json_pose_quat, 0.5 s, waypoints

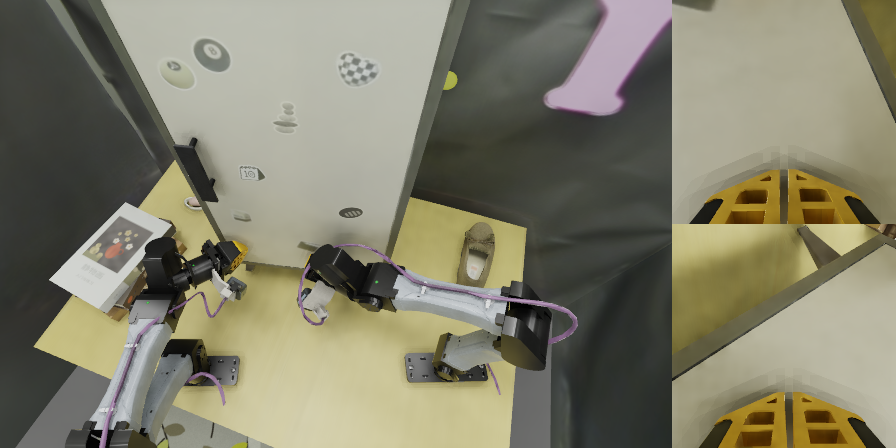R 207 18 196, 58 51 -63, 7 75 66, 0. L 230 183 223, 59 -76 -28, -13 25 -96, 0. Camera -167 -25 985, 52 -1 -85, -2 -100 1
{"right": {"position": [0.207, 0.018, 0.196], "rotation": [0.276, 0.139, 0.893, 0.327], "gripper": 0.000}, "left": {"position": [0.230, 0.183, 0.223], "rotation": [0.210, -0.242, 0.762, -0.563], "gripper": 0.000}}

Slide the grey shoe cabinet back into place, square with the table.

{"right": {"position": [0.261, 0.009, 0.209], "rotation": [0.336, 0.220, 0.865, 0.302]}, "left": {"position": [0.286, 0.202, 0.243], "rotation": [0.219, -0.205, 0.735, -0.608]}}
